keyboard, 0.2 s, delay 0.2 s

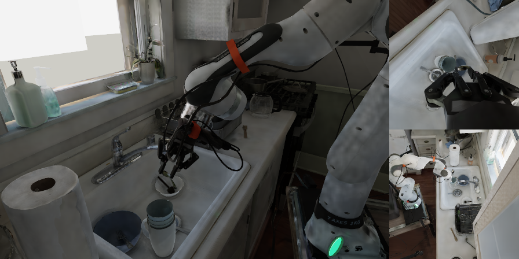R -85 434 585, -46 83 -33, -85 -52 -13, 32. Camera 582, 0 44 90, 100 0 0

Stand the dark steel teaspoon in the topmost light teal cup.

> a8 f7 s4 k1 x32
